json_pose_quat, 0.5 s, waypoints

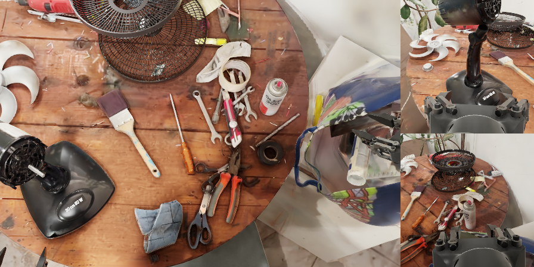R 329 -439 333, 66 33 -67, 43 -90 -2, 50. L 291 322 202, 78 -24 -58, -27 -96 3, 89. Camera 162 -40 1202, 27 -8 -96, -28 -96 0
{"right": {"position": [0.329, -0.439, 0.333], "rotation": [0.099, -0.893, -0.198, -0.392], "gripper": 0.050}, "left": {"position": [0.291, 0.322, 0.202], "rotation": [0.078, 0.880, -0.116, 0.453], "gripper": 0.089}}

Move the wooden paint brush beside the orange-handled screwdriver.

{"right": {"position": [0.388, -0.250, 0.271], "rotation": [0.072, -0.932, -0.182, -0.305], "gripper": 0.049}}
